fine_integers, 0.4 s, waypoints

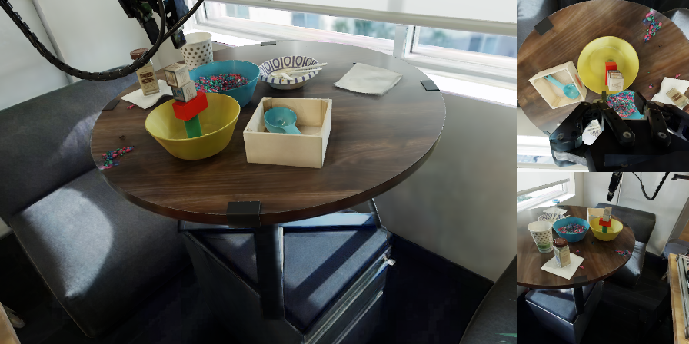R 523 -44 204, 19 5 -98, -17 98 2, 52. Camera 227 -580 371, 51 61 -61, 71 -70 -11
52268,-4357,20438,-2541,29396,503,5198

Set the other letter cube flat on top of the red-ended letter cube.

51831,-4590,22488,-2492,29596,232,5224
